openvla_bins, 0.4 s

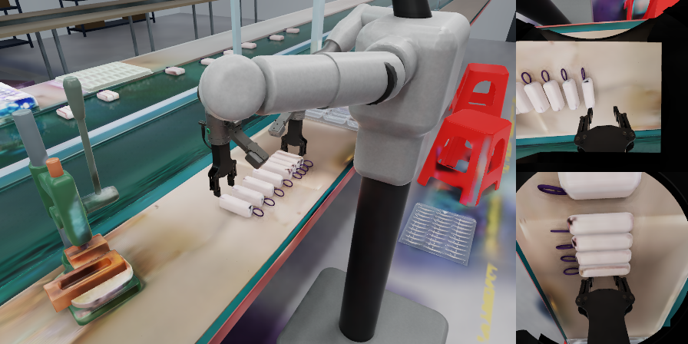R 123 -59 1274, -3 89 46, -84 -27 48, 49. L -89 40 957, 2 85 53, -55 45 -70, 51. Camera 640, -2 -85 -52

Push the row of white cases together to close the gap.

108 144 103 128 127 128 178 128 128 128 128 128 128 182
